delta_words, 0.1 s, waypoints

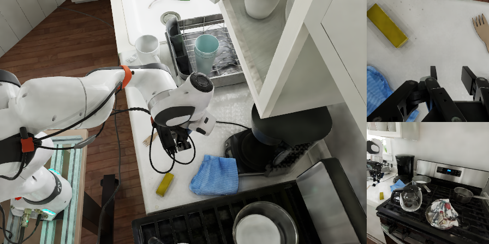R -33 1037 448, -23 97 -8, -35 0 94, 40. Camera 1136, 0 89 45, 100 0 0

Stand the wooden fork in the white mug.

R left 14 down 7 away 30 ccw 8 close 1
